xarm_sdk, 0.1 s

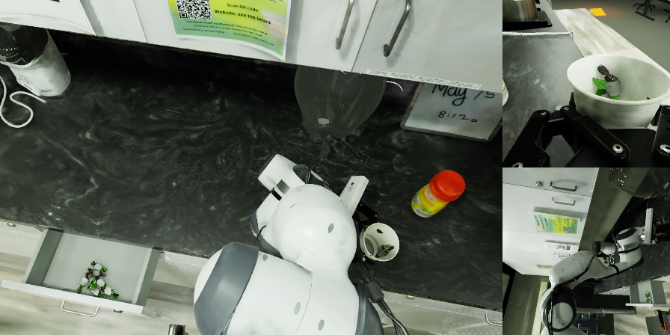R 393 -405 108, -45 -80 -39, -87 49 2, 77. Camera 160 -94 1026, 44 0 -90, 1 -100 1
arm.set_servo_cartesian([392.6, -405.3, 107.8, 177.2, -67.3, -116.5])
arm.set_gripper_position(739)

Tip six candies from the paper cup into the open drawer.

arm.set_servo_cartesian([411.4, -448.0, 99.3, 180.3, -70.4, -112.0])
arm.set_gripper_position(733)
